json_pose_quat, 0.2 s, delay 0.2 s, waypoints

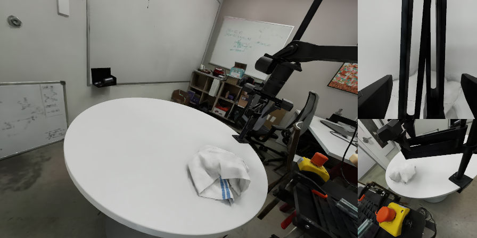R 373 286 232, 8 5 -100, -37 -93 -7, 60. Camera -250 537 371, 91 7 -42, 20 -94 27
{"arm": {"position": [0.373, 0.286, 0.232], "rotation": [0.031, -0.981, 0.190, -0.035], "gripper": 0.060}}

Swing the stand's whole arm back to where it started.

{"arm": {"position": [0.378, 0.303, 0.221], "rotation": [0.039, -0.981, 0.185, -0.040], "gripper": 0.055}}
